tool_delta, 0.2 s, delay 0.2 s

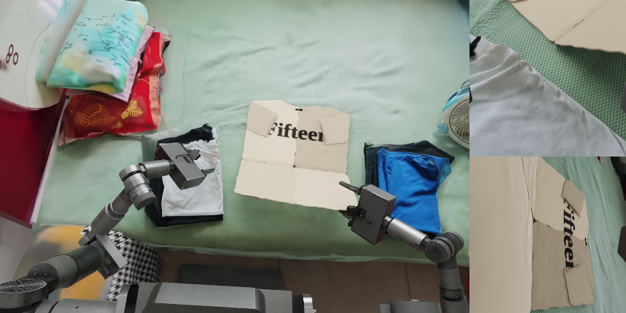R 330 1003 337, -58 49 65, 9 -76 65, 80. L -111 1014 465, 56 70 44, 62 0 -79, 80. Camera 1194, 0 90 43, 100 1 0

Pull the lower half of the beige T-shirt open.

R497475502506502505501 L500500500
